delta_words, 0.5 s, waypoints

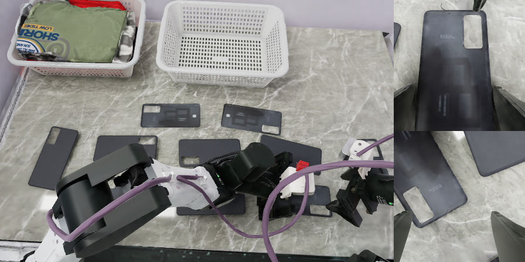R 326 648 182, -57 72 39, 57 1 82, 85. L 223 683 178, 91 40 -8, -9 1 -100, 85. Camera 702, 0 89 46, 100 0 0

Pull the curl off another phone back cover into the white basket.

R down 19 near 1 tipleft 1 close 61 L left 2 down 3 tipleft 1 close 22
